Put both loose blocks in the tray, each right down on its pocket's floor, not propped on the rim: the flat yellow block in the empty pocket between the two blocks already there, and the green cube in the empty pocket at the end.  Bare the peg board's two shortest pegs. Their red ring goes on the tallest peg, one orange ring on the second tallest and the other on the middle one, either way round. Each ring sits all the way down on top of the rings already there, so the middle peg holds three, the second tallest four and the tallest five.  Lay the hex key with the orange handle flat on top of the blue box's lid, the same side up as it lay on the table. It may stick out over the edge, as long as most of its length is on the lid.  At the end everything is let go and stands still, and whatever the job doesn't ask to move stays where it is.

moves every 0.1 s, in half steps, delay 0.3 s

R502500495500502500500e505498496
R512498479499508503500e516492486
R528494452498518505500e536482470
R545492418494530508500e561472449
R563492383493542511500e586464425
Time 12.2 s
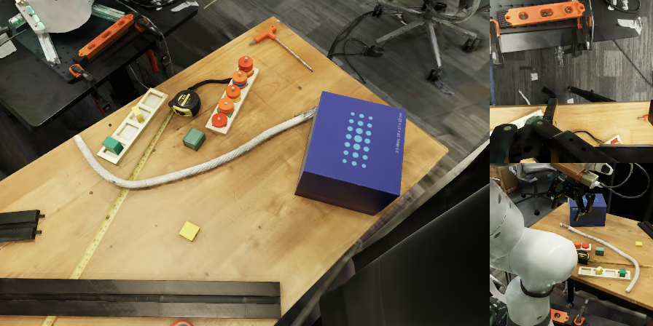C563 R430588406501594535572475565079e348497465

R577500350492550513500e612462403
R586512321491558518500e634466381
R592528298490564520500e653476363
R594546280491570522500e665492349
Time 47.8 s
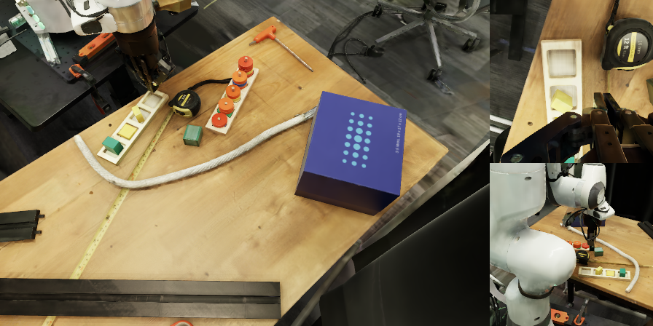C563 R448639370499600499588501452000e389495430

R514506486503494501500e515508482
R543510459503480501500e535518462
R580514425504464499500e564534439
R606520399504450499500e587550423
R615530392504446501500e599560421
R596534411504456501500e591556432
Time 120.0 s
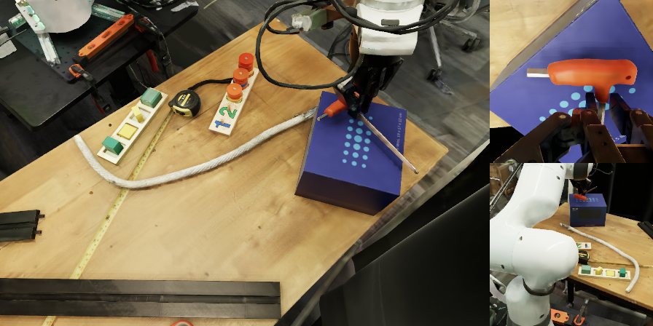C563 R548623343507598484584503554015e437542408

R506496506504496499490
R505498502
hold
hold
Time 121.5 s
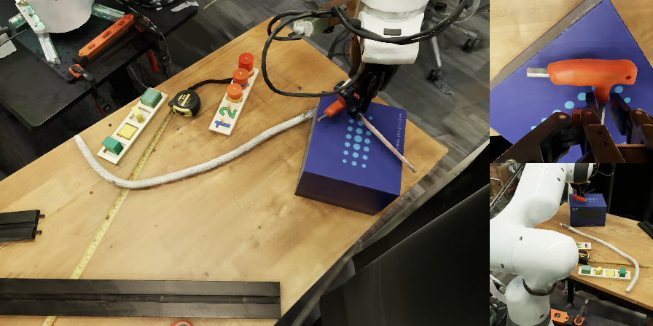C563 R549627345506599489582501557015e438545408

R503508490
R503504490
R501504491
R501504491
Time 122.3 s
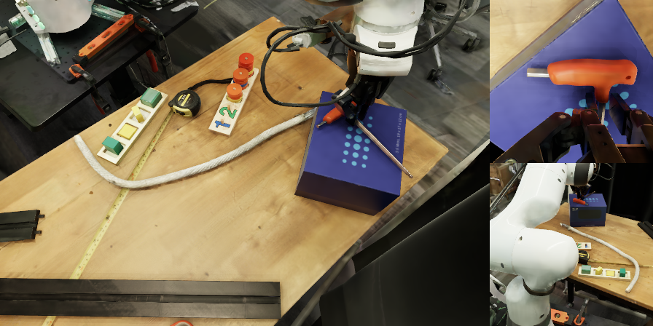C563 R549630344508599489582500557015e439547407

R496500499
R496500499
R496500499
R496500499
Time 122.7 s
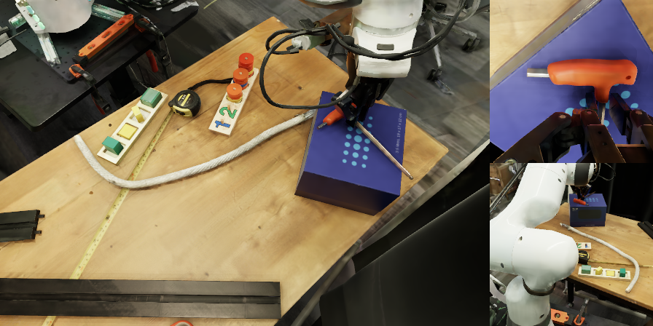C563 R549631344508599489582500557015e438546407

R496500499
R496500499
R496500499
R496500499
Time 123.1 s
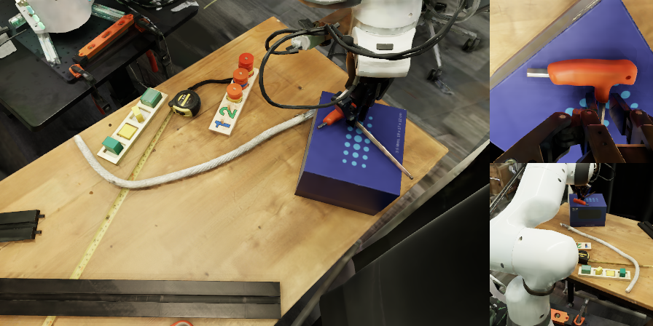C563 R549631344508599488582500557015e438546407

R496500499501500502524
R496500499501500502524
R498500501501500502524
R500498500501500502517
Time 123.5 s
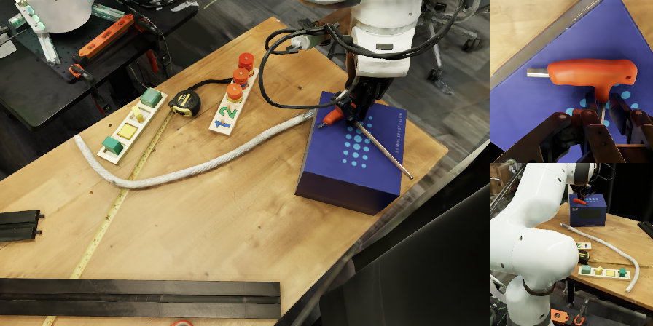C563 R549631344508599488582500557015e438546407

R503494501500500500509
R503494501
R503494501
R503496501
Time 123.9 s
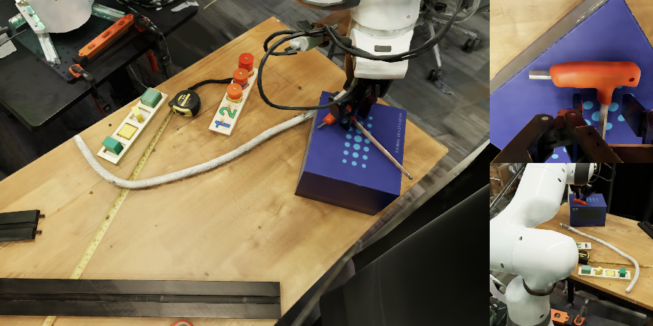C563 R549631343508599488582500557039e438546407

hold
hold
hold
hold
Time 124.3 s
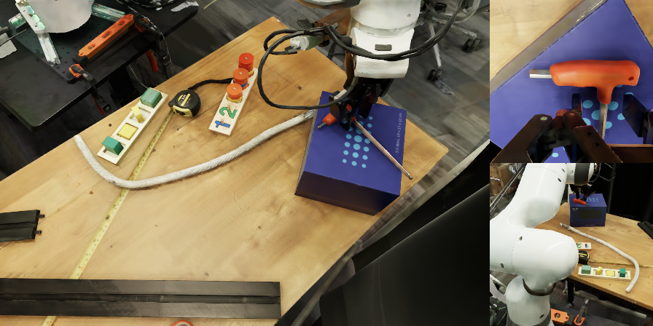C563 R548631343508599488582500557039e438546407

hold
R503496501
R503492501
R502480499
R500470500
R498454501
R497442503
R488428508
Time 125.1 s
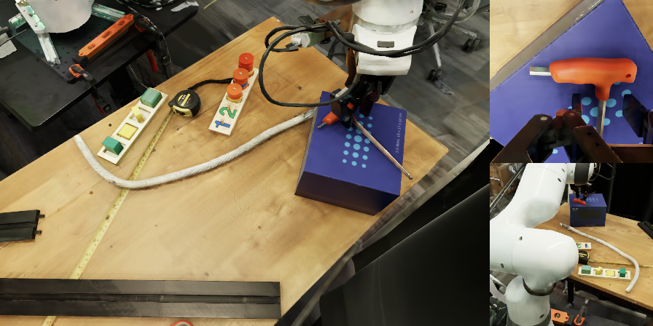C563 R549629343508599488582500557039e438545407

R479418514
R464418523
R448424533
R439442538
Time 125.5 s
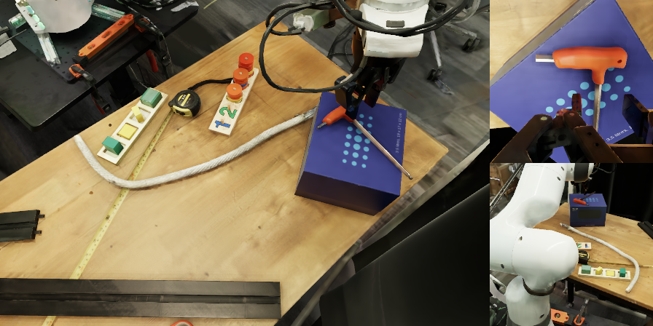C563 R549619343508599488582500557039e436540408

R435456538
R444476533
R454488527
R471500519
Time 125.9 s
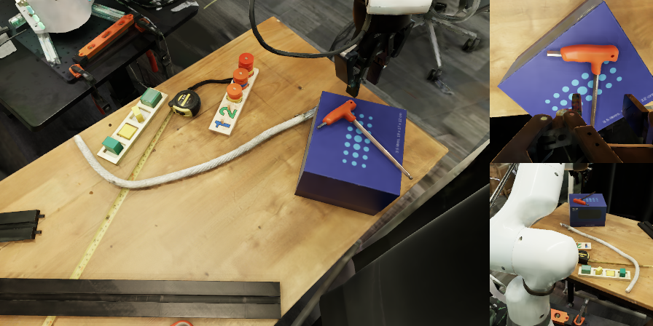C563 R544607347507599487582502558039e432531411

R483506512
R492508507
R497508503502502495500
R499508503502502495500
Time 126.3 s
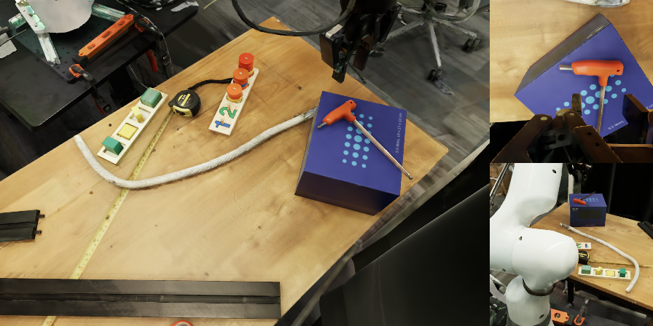C563 R539605349505599488581503558039e429525413

R501506502502502493500
R501504502502502495500
hold
R499498504
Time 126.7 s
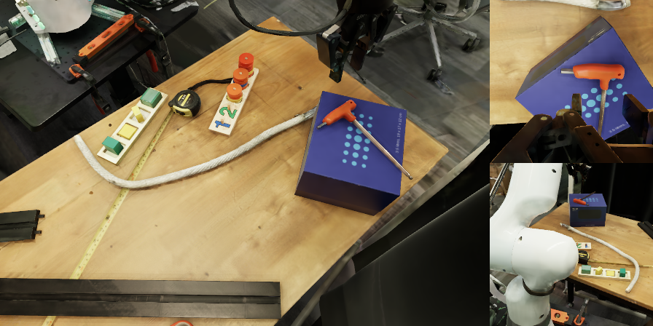C563 R538605349506599488581503558039e428524413

R501498504
R501500504
hold
hold
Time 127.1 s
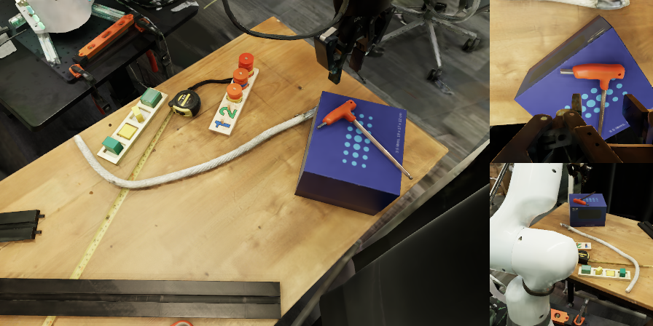C563 R538606350507599488582501558039e427523413

hold
hold
hold
hold
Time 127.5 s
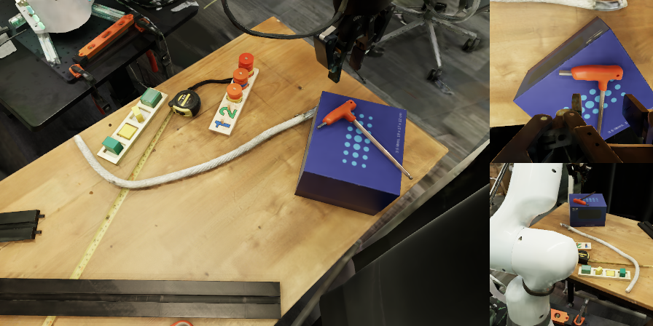C563 R538606350507599489582501557039e427523413

hold
hold
hold
hold
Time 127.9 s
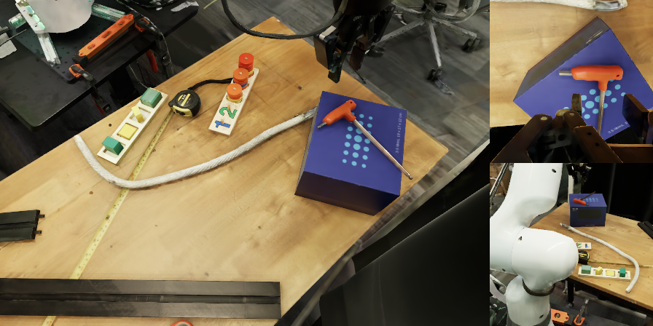C563 R538606350507599489582501557039e427523413

hold
hold
hold
hold
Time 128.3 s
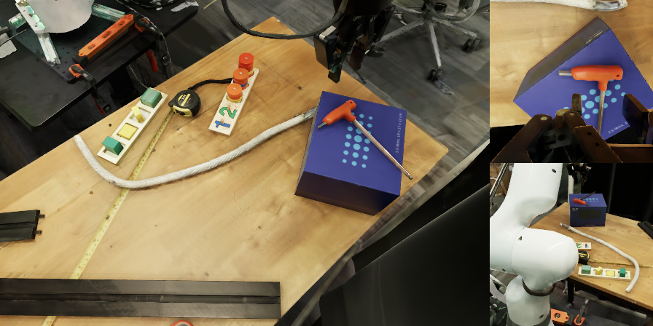C563 R538606350507599489582501557039e427523413

hold
hold
hold
hold
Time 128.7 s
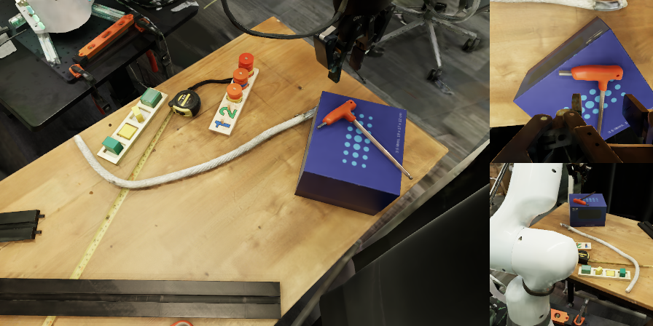C563 R538606350507599489582501557039e427523413

done
